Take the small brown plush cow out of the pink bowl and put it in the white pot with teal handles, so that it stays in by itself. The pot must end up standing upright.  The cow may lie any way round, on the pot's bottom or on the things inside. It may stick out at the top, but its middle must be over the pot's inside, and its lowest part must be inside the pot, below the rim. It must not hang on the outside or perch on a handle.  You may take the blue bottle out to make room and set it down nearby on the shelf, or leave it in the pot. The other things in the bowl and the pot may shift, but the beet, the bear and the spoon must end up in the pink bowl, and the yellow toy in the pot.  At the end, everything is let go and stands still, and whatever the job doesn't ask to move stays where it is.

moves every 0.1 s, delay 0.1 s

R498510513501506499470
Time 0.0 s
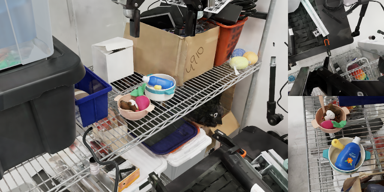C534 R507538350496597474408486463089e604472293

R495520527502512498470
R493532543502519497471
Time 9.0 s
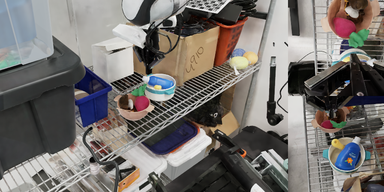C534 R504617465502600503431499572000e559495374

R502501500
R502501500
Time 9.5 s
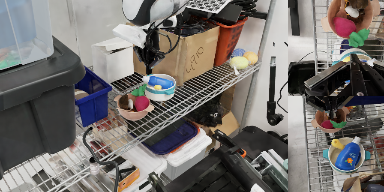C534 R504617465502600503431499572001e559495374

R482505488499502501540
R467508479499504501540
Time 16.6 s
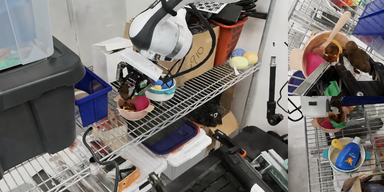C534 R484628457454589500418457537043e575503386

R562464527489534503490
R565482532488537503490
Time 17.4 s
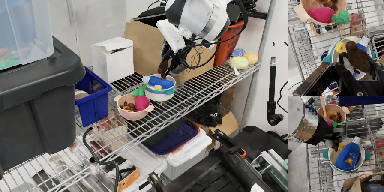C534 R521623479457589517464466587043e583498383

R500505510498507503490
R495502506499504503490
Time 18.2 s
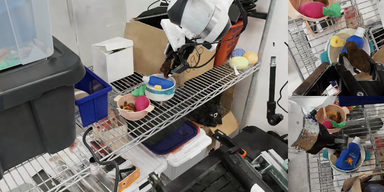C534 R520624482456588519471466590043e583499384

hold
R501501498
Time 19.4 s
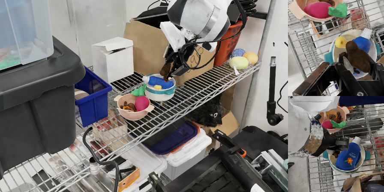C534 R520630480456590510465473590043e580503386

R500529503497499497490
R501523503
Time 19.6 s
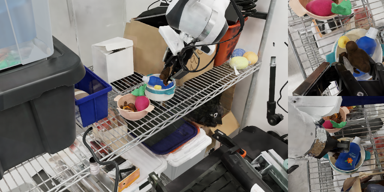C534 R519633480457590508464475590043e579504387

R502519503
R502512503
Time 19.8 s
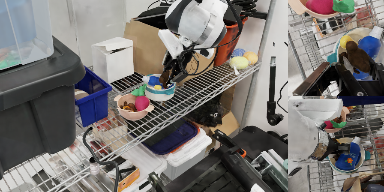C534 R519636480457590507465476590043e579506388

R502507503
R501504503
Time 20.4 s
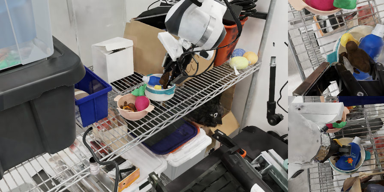C534 R520637481458591507464476590043e579508389

R501503500
R500503500
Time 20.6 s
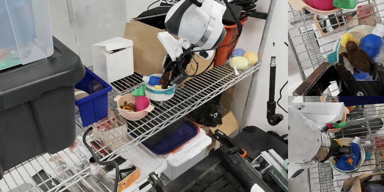C534 R520637481458591507464476590043e579508389

R500502500
R500502500
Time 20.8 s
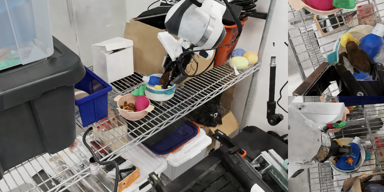C534 R520637481458591507464476590043e579508389

R500502500
R500502500
R500502500
R500502500
R500502500501500500522
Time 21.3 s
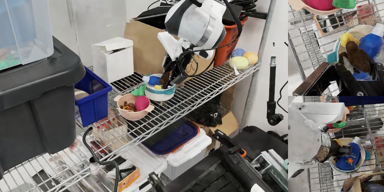C534 R520637481458591507464476590043e579508389

R500502500501500500522
R500501500501500500522
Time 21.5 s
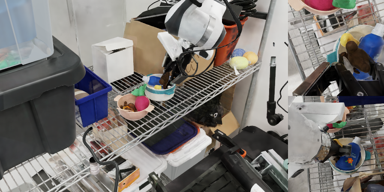C534 R520637481458591508464476590049e579508389

R500500500500500500515
R500498500500500500506
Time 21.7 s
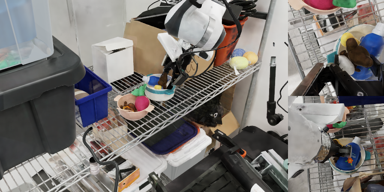C534 R520639480459591507465477591065e579508390

R500493502
R504483500
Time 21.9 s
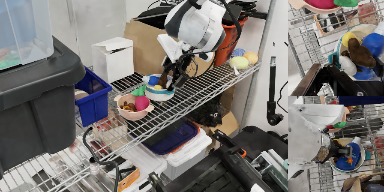C534 R520639480459591507465477591064e579509390

R509474499
R517456496
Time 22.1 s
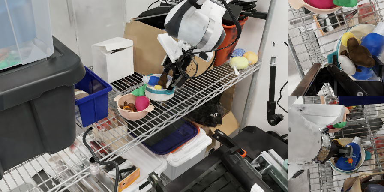C534 R520638481459591508465476590064e579508389

R524442492
R527438486
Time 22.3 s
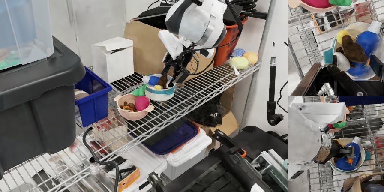C534 R523630484459591510465474590064e580504387

R528439480
R521456478
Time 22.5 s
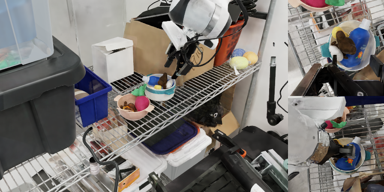C534 R525624484459591511465474590064e581501385

R513473477497500501500
R506487478497500501500
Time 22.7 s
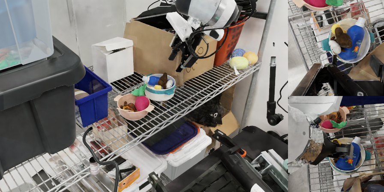C534 R528619484460591511465474590064e582497382

R502494480497500501500
R501495483497500502500
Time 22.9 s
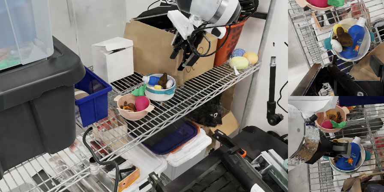C534 R528619482460591510464475590064e583496381

R501493486498500502500
R501492488
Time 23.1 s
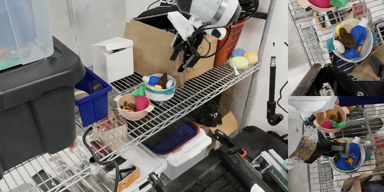C534 R529619481460591509465475591064e583495381

R501492491
R500494494
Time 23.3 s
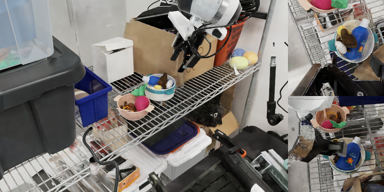C534 R529618480460591509466476591064e583494380

R499497497
hold
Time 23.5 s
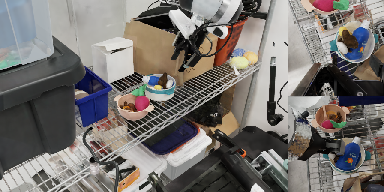C534 R529617479459591509465476591064e583493379

R499502501
R499502502
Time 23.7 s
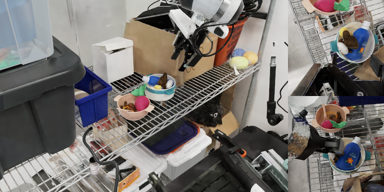C534 R529617478459591508465476590064e583493379

R499502503
R499502503
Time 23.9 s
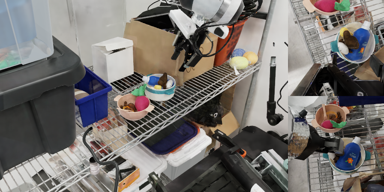C534 R529617478459591508465476590064e583493379

R499502503
R499502503
R499502503
R499502503
R499502503
R499501503
R499500504
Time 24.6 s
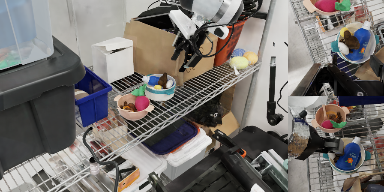C534 R529617478459591508465476590064e583493379

R499500504
R499500503
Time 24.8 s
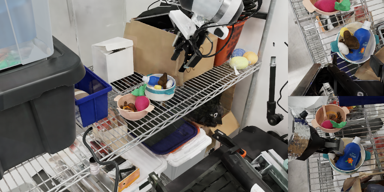C534 R529617479459591508465476590064e583494379

hold
hold
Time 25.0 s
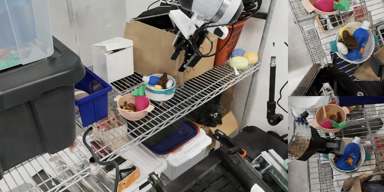C534 R529617479458591508465475590064e583494379

hold
hold
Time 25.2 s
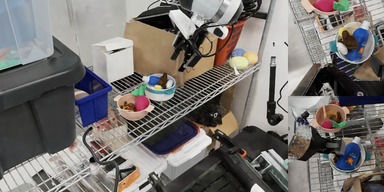C534 R529617479458591508465475590064e583494380

hold
hold
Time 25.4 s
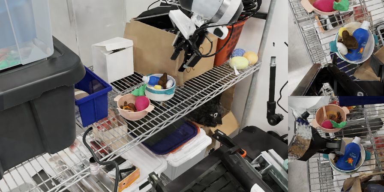C534 R529617479458591508465475590064e583494380

done
